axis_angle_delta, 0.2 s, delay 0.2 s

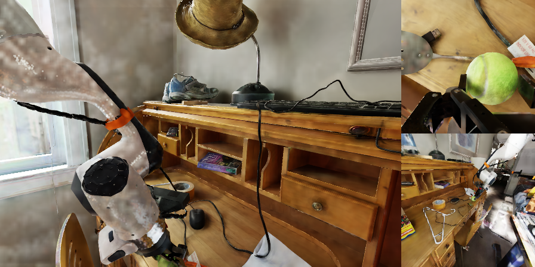R 518 -341 43, 48 15 -87, 31 -95 1, 60. Camera 222 -675 459, 77 61 -19, 62 -78 2

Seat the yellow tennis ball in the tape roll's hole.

position: 0.0 0.1 -0.7; rotation: 0.86 0.51 -0.01 0.8; gripper: 2.0
